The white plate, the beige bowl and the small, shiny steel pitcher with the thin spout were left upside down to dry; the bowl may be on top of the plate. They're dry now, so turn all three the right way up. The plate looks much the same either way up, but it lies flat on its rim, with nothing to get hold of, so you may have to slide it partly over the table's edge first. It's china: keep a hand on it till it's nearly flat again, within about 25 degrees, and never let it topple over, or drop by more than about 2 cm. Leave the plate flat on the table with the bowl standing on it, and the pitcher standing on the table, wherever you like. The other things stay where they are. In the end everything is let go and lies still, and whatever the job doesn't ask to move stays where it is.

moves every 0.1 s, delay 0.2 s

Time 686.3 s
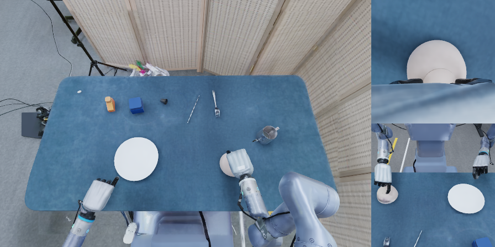C568 R554695281501600502464499593047e570606249 L424697261528586542549449571024e393628206

R500504497
R500504496
R500504496
R500504496 L500494502498499498500
R500504497 L500488504496497495500
R500504497 L499477511493495492500
R500504496 L499470515490494489500
R500504496 L503471519489493487500
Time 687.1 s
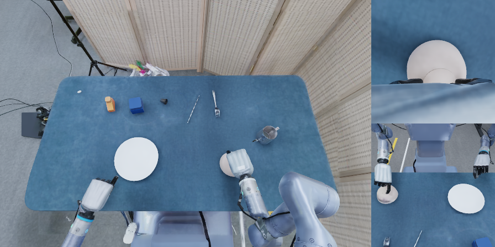C568 R554695281501600502464499593047e570606249 L424695261532587538544451575024e391625209

R500504497 L507476520489493487500
R500504497 L513482522489493487500
R500504496 L516487524489493487500
R500504496 L519489523488493487505
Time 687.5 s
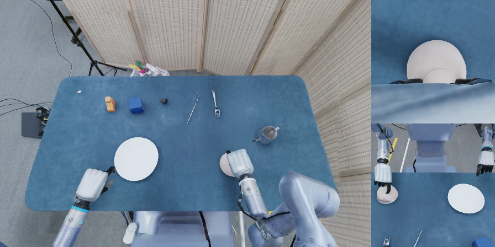C568 R554695281501600502464499593047e570606249 L426685268545585528526458587024e386611218

R500504497 L519489523488493487505
R500504497 L519489524489493487500
R500504496 L519489524489493487500
R500504496 L520489523488493487500
